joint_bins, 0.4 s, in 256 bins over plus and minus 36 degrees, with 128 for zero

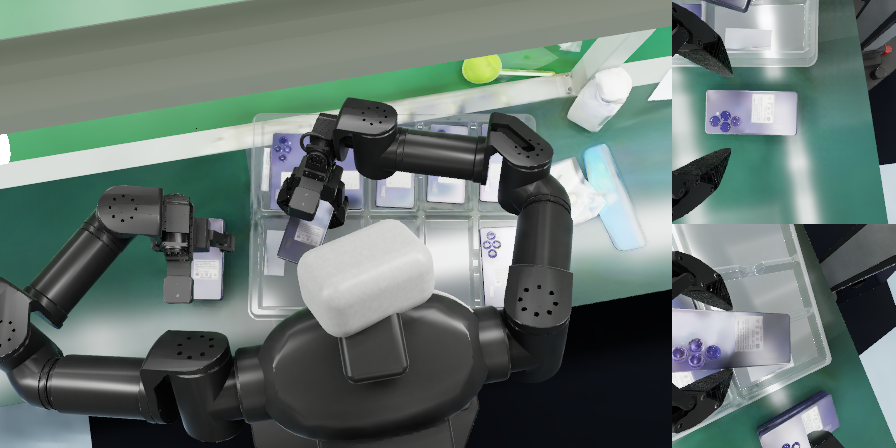R joints -61 -21 86 -91 5 3 79, 291 53 68, -39 21 -90, 47 88 1, 78. L joints -42 72 -62 -117 -38 -53 -72, 267 275 87, -6 2 -100, 17 98 1, 92. Camera 11 47 1700, 16 -3 -99, -17 -99 0

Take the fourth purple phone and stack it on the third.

123 131 133 130 125 130 125 178 128 127 128 127 127 129 128 255
